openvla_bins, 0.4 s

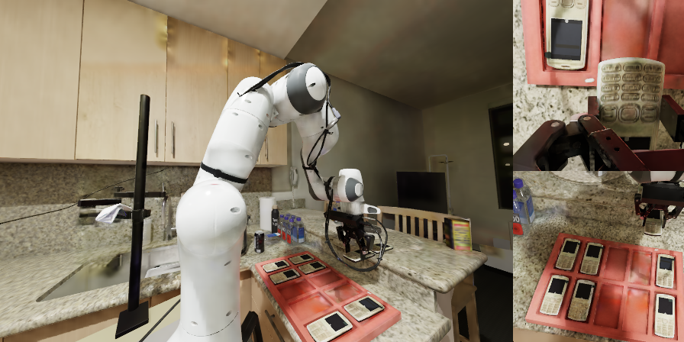R 403 340 587, 2 100 -7, -42 7 90, 55. Camera 467, -1 -100 5

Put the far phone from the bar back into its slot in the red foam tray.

97 181 121 129 128 125 116
